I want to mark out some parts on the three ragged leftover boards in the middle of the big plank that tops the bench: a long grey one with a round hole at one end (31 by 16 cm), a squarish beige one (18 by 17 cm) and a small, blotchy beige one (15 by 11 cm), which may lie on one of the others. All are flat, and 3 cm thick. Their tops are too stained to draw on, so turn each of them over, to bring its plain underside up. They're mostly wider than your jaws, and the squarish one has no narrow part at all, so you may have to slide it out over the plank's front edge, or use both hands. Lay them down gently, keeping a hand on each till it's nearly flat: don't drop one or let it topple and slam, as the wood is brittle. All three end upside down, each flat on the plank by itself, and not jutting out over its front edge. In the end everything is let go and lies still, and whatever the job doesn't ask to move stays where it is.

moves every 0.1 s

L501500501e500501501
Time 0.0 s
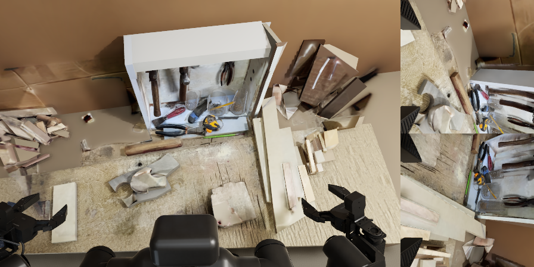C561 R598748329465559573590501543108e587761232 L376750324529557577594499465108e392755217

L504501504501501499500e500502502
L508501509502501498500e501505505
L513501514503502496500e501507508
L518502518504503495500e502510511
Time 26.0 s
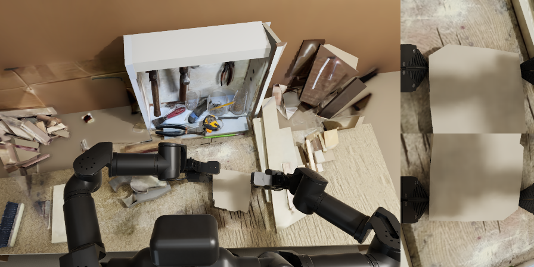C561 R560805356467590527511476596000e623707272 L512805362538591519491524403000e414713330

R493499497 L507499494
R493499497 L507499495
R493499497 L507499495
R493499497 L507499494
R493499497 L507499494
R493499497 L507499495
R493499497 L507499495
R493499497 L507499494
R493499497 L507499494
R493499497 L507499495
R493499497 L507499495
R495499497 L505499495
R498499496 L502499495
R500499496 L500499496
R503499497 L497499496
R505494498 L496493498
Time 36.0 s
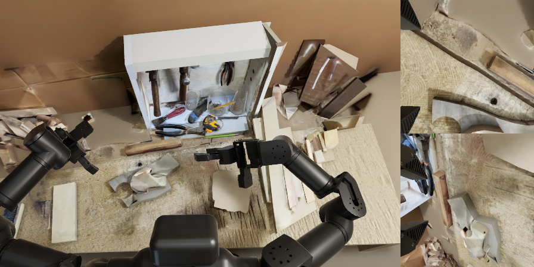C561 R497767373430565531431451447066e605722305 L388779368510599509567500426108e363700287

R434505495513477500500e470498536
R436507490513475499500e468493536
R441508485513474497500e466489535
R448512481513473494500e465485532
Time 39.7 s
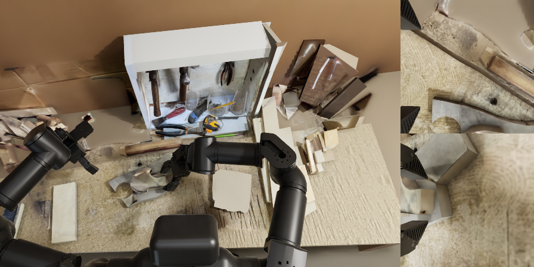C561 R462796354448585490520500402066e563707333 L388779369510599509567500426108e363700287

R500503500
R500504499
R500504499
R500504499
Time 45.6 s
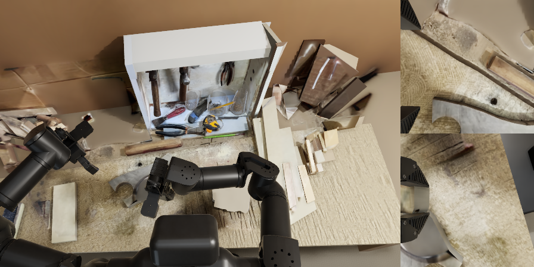C561 R464782333499600498404499527041e552730329 L388779369510599509567500426108e363700287

R500489494487514504490e508487504
R500487498489514504490
R500488496489514506490
R499490494489514508490e516498498
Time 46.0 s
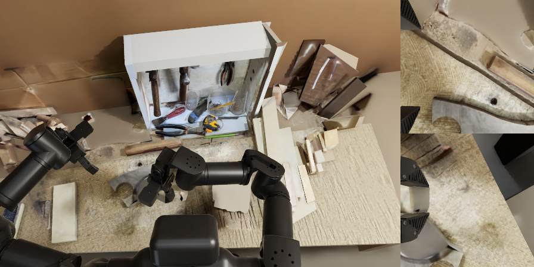C561 R463778330490598481411500546041e555728330 L388779369510599509567500426108e363700287

R499491493488513508490e518496499
R501490496489513507490
R500491496490514508490
R499493494489514509490e520507493
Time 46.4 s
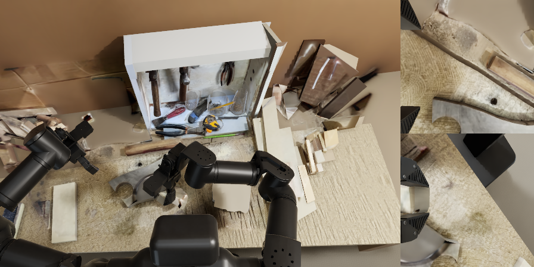C561 R463775328475592469422499562041e562730328 L388779369510599509567500426108e363700287

R499493493490513510490e522508491
R501493496491513510490
R500494494490513510490
R500495493490514510490
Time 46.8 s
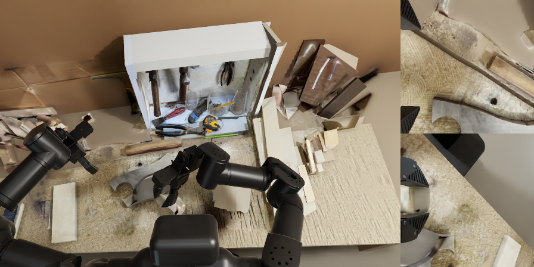C561 R463772326457582464435499576041e570736323 L388779369510599509567500426108e363700287

R500497494492510509490
R500498495494505507490
R500498497496503507490
R499498497496503507490
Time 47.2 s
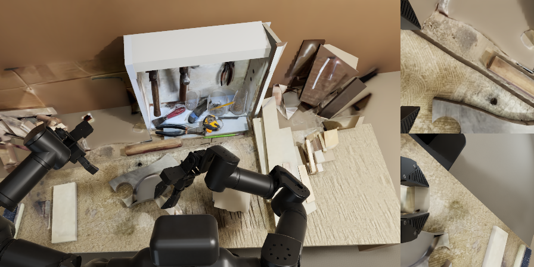C561 R463772324446574461441499581041e574742317 L388779369510599509567500426108e363700287

R500499497496502506490
R500499498498501503490
hold
hold
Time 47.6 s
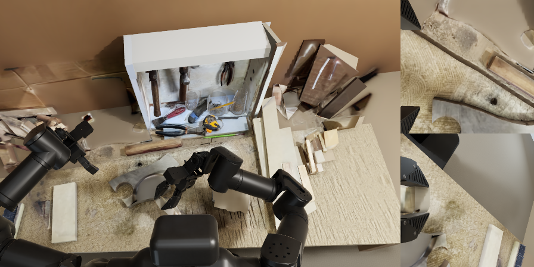C561 R463772324443572460443500582041e577745314 L388779369510599509567500426108e363700287

hold
R500498498497502505490
R499498496494504509490
R500500495493504510490
R500500496493502511490
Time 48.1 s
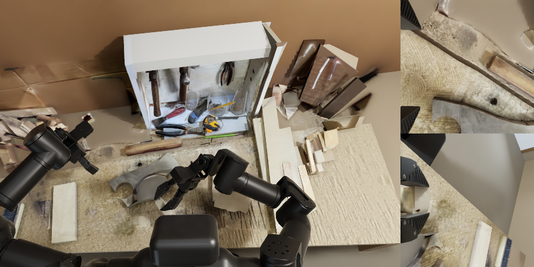C561 R462771322433561458446499584041e580749309 L388779369510599509567500426108e363700287

R501501497492501511490
R501502498492501510490
R500502499496501506490
R500502499496501506490
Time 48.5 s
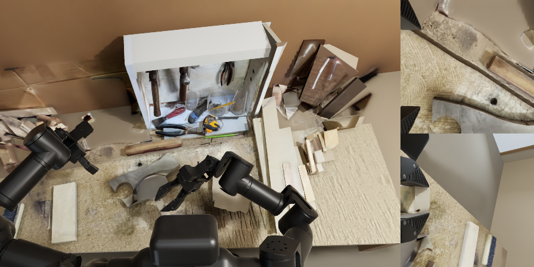C561 R462771321426549454447500585041e582754302 L388779369510599509567500426108e363700287

R500500498495500508490
R501502498494500509490
R500501498495500508490
R500502498494501509490
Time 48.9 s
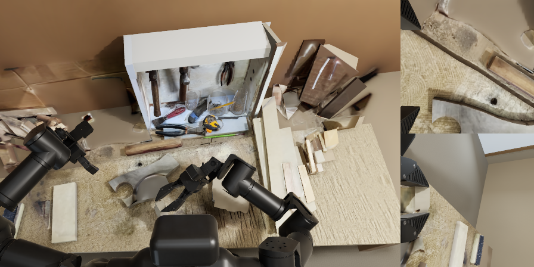C561 R462771321421537451447499585041e582757298 L388779369510599509567500426108e363700287

R499501498493500511490
R500502498493500511490
R499501499493500511490
R499501498492500511490
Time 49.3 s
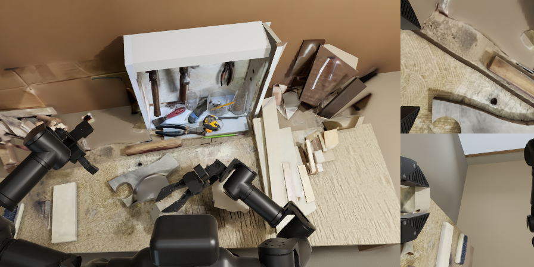C561 R462771320417520448447499585041e580762292 L388779369510599509567500426108e363700287

R499502498492500511490
R499501499496500507490
hold
hold
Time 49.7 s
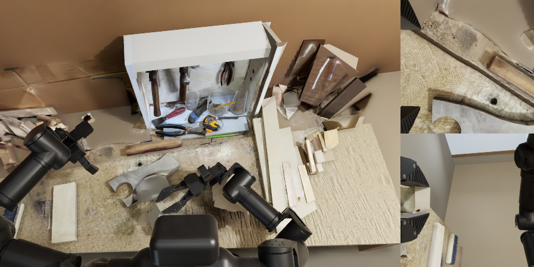C561 R462772320416511447447500585041e578764290 L388779369510599509567500426108e363700287

hold
hold
R502503501500501500490
R503507502
R506509503
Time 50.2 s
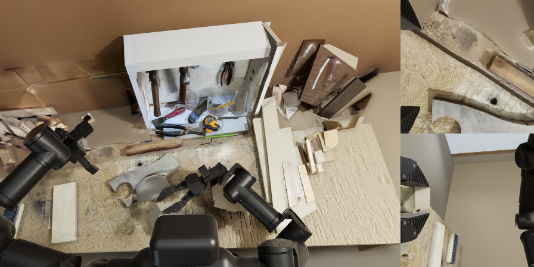C561 R463773320415510448447500585041e578764289 L388779369510599509567500426108e363700287

R508508504
R509507505
R510508506
R511508506
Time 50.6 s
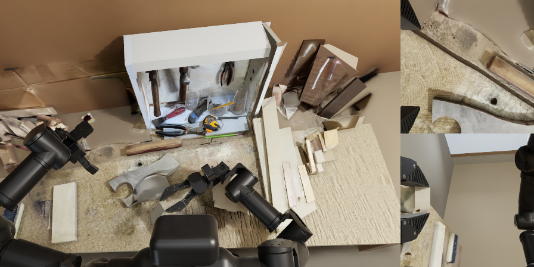C561 R466774322415509447447499585041e579764289 L388779369510599509567500426108e363700287

R512509507
R513510508500501498490
R514510508500501497490
R513509508501501496490
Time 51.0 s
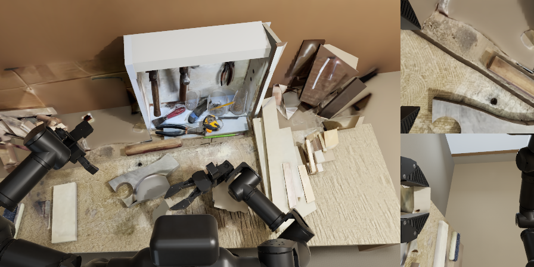C561 R470776325415510448448499585041e580763289 L388779369510599509567500426108e363700287

R513509508502501496490
R514509508502501496490
R513510508501500496490
R513510508501500495490
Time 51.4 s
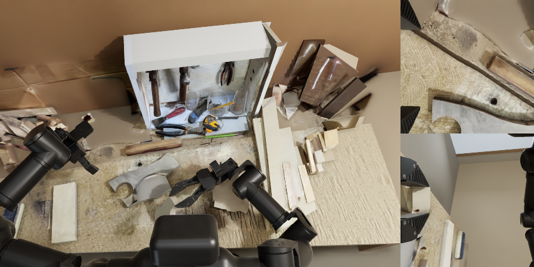C561 R474778327416514448448499585041e582762290 L388779369510599509567500426108e363700287

R514510508502501495490
R514510508502501495490
R513511507502500495490
R513511508502500495490e509491507
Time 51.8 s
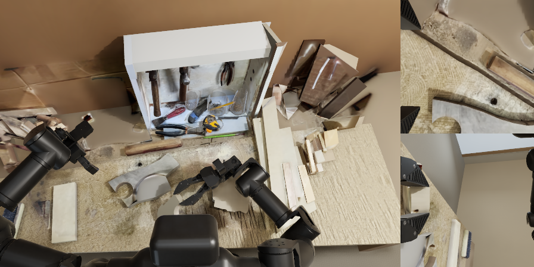C561 R479780330416519449448500585041e584760291 L388779369510599509567500426108e363700287

R513511508502500495490e510490507
R513512508502500495490
R513512507503500495490
R512513507502501495490
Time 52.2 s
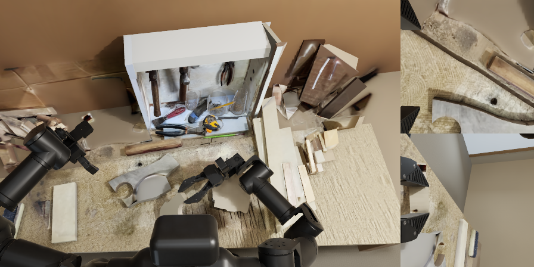C561 R483783332417524449448499585041e586758293 L388779369510599509567500426108e363700287

R512513507502501494490
R513514507503500494490
R512513506503500494490
R511514506502501494490e508491505
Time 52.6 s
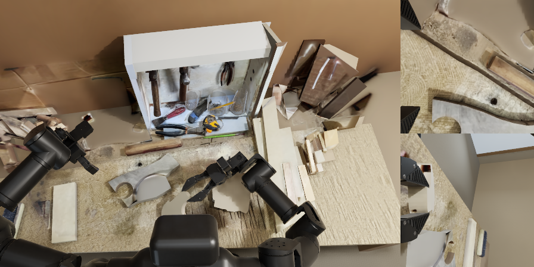C561 R486786335419530451448499585041e588756294 L388779369510599509567500426108e363700287

R512515506502501494490e508490505
R512514506502500494490
R511515506503500494490
R511516506503500493490
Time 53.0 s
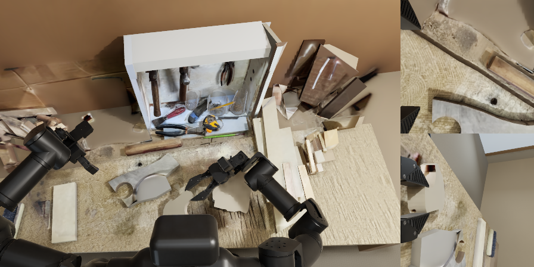C561 R489790337421537452448499585041e589754295 L388779369510599509567500426108e363700287

R510515505503500494490
R510516505503500493490
R510517505503501493490
R509516504503501493490
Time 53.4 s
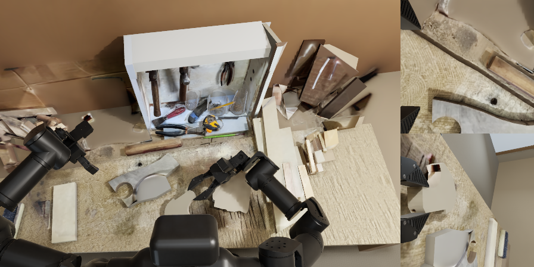C561 R492795338423545454448499585041e590753296 L388779369510599509567500426108e363700287

R508517504503500493490
R508517503503500493490
R507516503503500493490e505493504
R506514502502500494490e505493504
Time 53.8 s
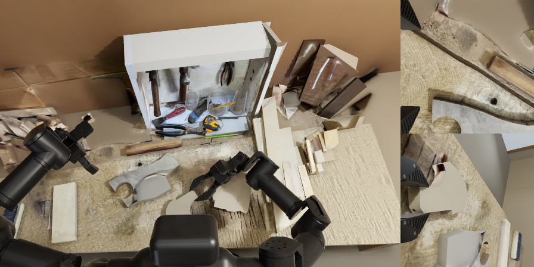C561 R494800339427552456448499585041e591751297 L388779369510599509567500426108e363700287

R505511502502500495490
R505510501502501496490
R504510501502501496490
R504508501501500496490
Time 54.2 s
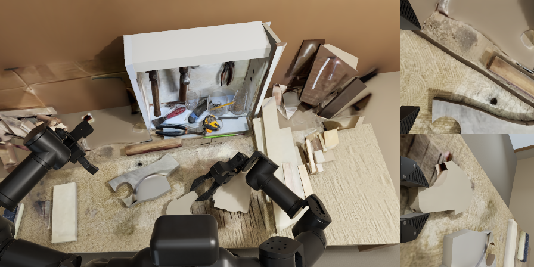C561 R494803340429555457448499586041e592750297 L388779369510599509567500426108e363700287

R503507501501500497490
R503505500501500498522
R503505500500500498522
R502503500500500499519
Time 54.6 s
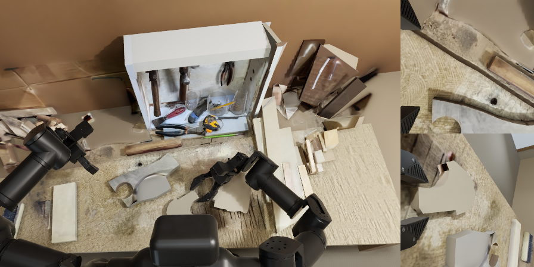C561 R495804340430557457448500585057e592750298 L388779369510599509567500426108e363700287

R501503500500500499508
hold
hold
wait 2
R501494501
